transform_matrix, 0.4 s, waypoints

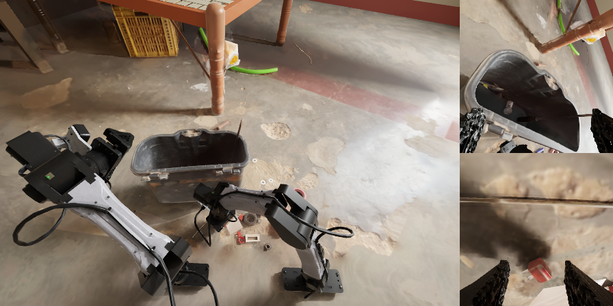R 188 97 22, 0 1 -100, 76 -65 0, 50. L 236 361 427, 87 -9 -49, 34 -62 71, 94. Camera -101 56 850, 62 2 -78, 4 -100 1
right matrix: 0.646 0.764 0.004 0.188 0.763 -0.646 0.012 0.097 0.011 -0.005 -1.000 0.022; gripper: 0.050
left matrix: 0.366 0.336 0.868 0.236 0.777 -0.624 -0.086 0.361 0.512 0.706 -0.489 0.427; gripper: 0.094

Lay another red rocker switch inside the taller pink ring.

right matrix: 0.646 0.763 -0.011 0.183 0.763 -0.646 -0.010 0.090 -0.015 -0.001 -1.000 0.015; gripper: 0.045
left matrix: 0.366 0.334 0.868 0.236 0.777 -0.624 -0.087 0.360 0.513 0.706 -0.488 0.427
